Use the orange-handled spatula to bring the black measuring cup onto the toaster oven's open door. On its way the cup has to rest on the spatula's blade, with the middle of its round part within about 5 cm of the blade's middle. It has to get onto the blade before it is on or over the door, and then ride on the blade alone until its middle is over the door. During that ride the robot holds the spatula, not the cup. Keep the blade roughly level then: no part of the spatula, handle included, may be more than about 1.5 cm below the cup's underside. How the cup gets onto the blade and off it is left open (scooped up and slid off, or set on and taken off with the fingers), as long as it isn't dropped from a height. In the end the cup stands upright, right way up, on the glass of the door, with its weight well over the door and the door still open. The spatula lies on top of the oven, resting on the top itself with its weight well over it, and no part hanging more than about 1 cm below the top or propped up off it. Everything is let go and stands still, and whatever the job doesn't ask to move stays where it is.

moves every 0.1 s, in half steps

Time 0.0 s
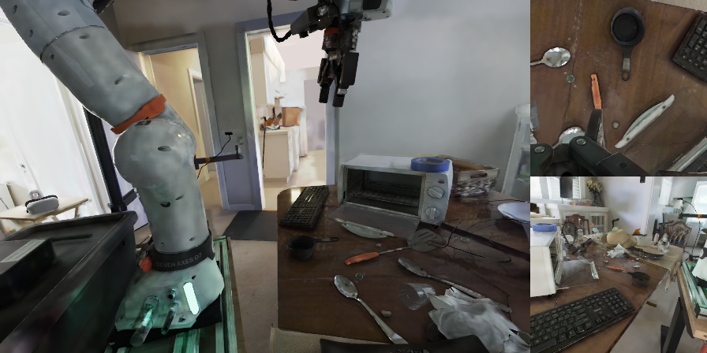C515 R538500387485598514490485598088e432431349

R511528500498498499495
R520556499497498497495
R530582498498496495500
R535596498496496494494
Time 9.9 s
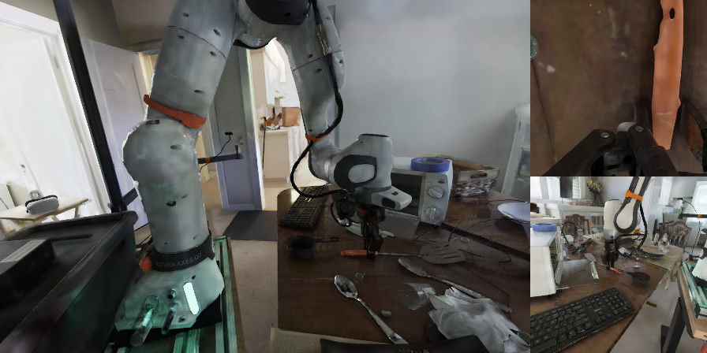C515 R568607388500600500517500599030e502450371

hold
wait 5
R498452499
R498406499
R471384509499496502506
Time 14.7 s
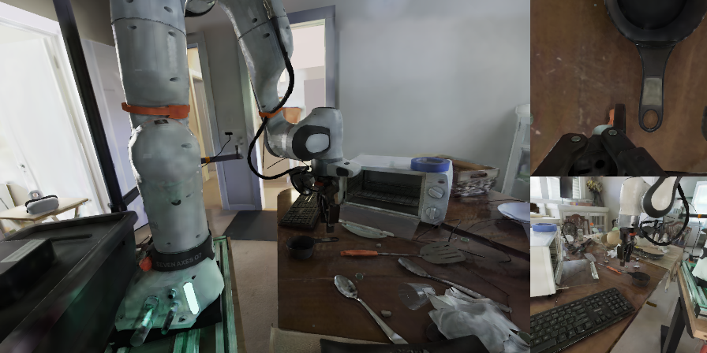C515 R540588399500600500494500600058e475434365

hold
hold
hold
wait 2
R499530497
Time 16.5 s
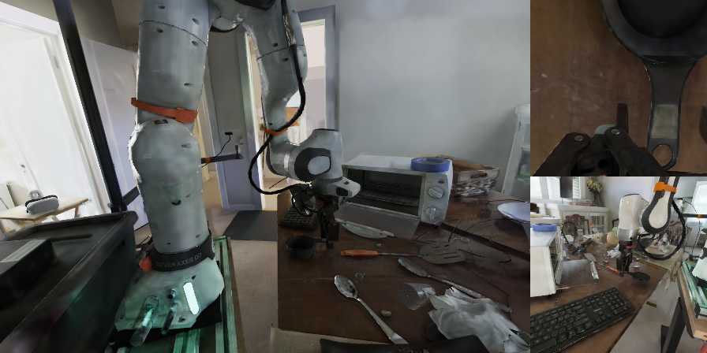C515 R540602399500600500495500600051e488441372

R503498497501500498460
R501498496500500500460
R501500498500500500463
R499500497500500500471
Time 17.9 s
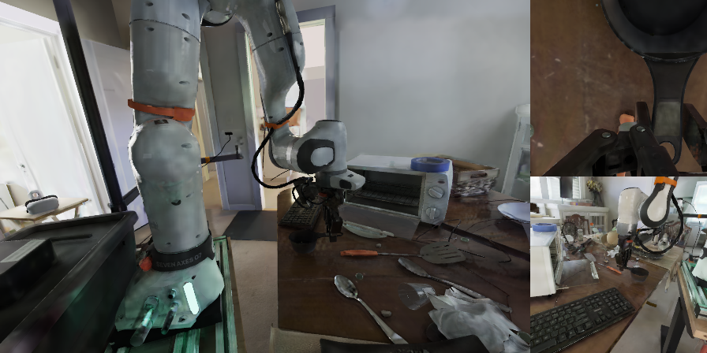C515 R544594397501600499503501600028e483438368

R549416450501542503490
R557448444501544503490
R560474448500540504490
R566488450500540504490
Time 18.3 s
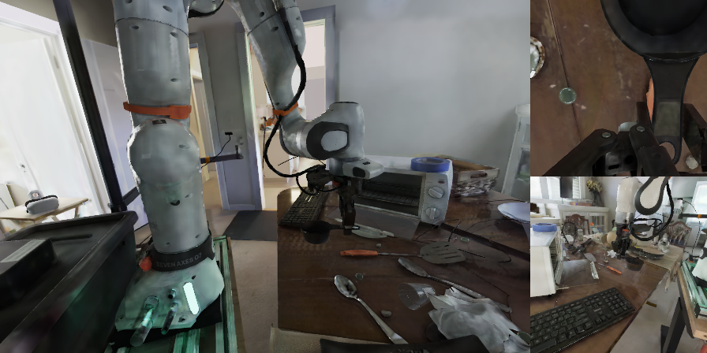C515 R553586388502600500523500597028e478435363

R571496452500542506490
R569500457500538506490
R574502457500540506490
R576504456500542506490
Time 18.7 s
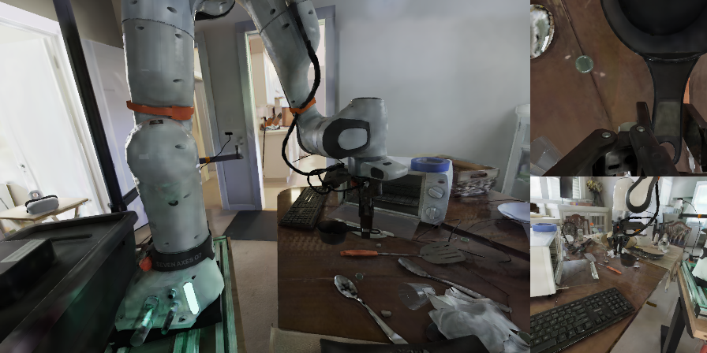C515 R563585381503600500541499591028e482436363

R570504460502538507490
R573504459502540507490
R576502456502542505490
R567502463502538505490
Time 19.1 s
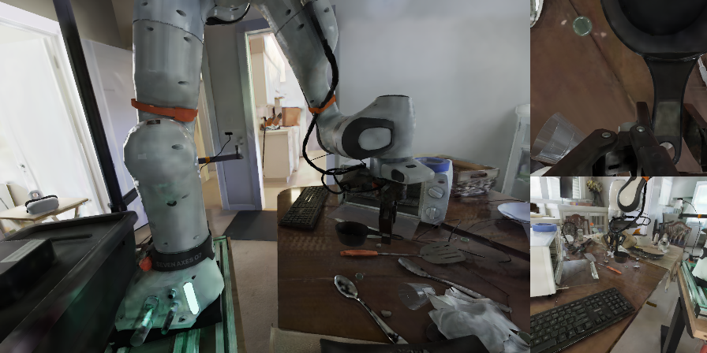C515 R573585373503600499558499582028e488439363

R570502462502540505490
R572502461502542507490
R563502468502536507490
R568502466502540507490
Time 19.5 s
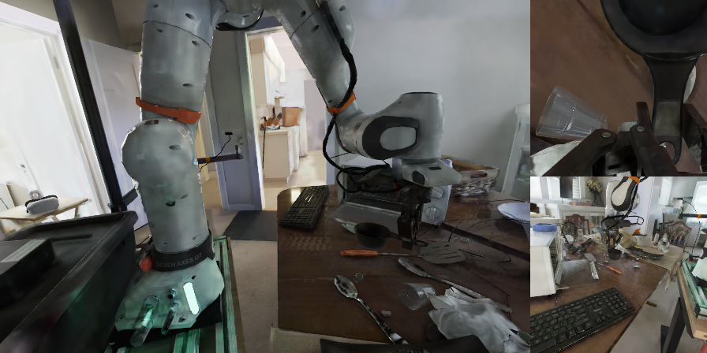C515 R583585366502600499572499570028e494442363

R573502463502544505490
R560500471502538505490
R567502469502540505490
R571502469504546506490
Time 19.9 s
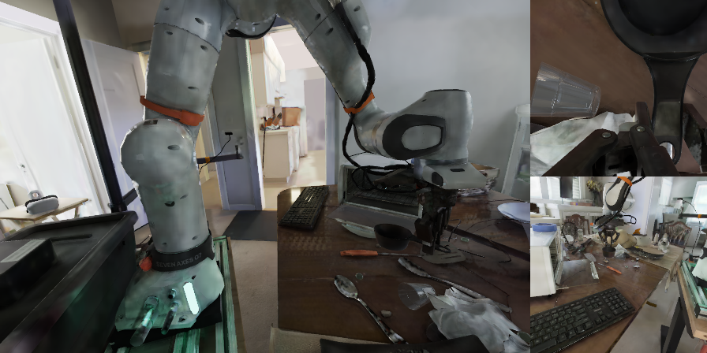C515 R592585360502600498584499555028e499446363

R587502473504550506490
R596502476504552506490
R581504488504540506490
R585506502504538506490
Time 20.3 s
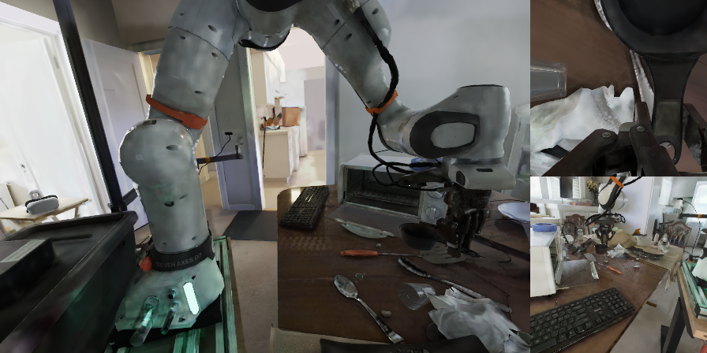C515 R604585356502600498594499534028e505452364

R589506512504538506490
R590504516504538506490
R581522517503538503490
R568538517503538503490
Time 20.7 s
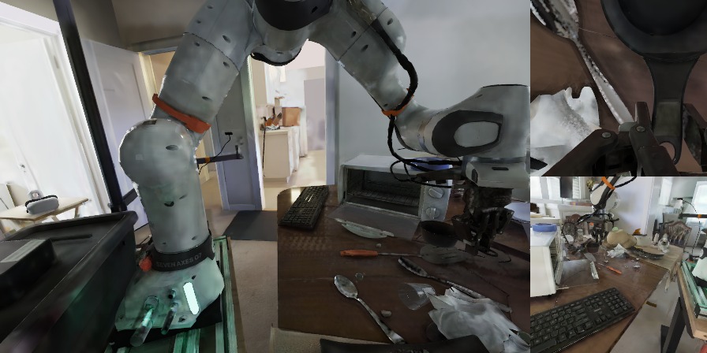C515 R615586357502600498598498517028e512459366

R545536512504528506490
R526542512504520506490
R512540509504516506490
R505536508505514504490
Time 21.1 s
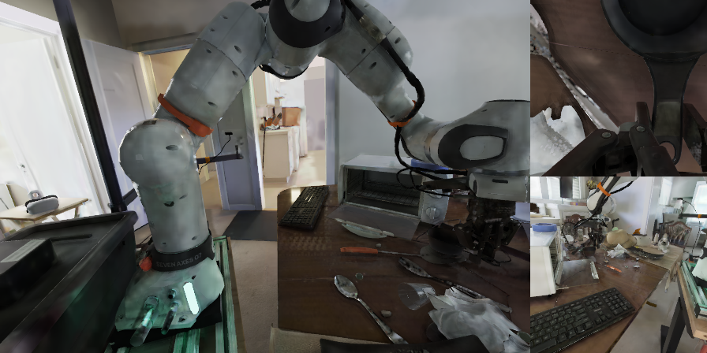C515 R618593358501600498600499508028e516465367

R506522507503512503490
R508518507504508501490
R512516509504506500490
R512516509504504500490
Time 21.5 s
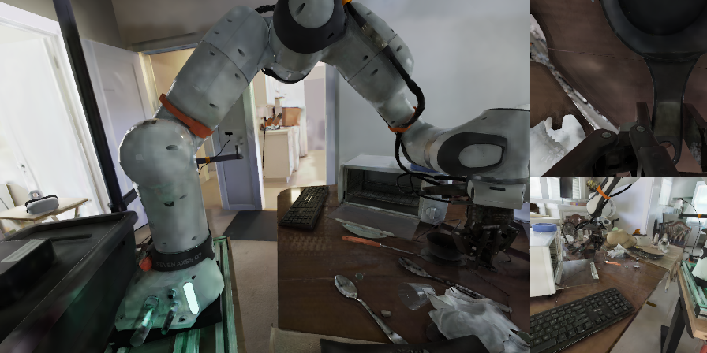C515 R617596357500600498600500506028e517467368

R512518509504504500490
R512518509504504500490
R512518509504504500490
R511518510504504500490
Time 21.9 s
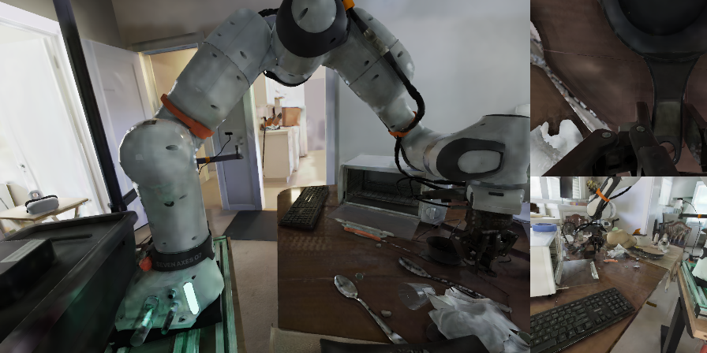C515 R617599357500600498600500506028e518469368

R511512510506504500490
R511506510506504500490
R511504510506504500490
R511504510506504500490
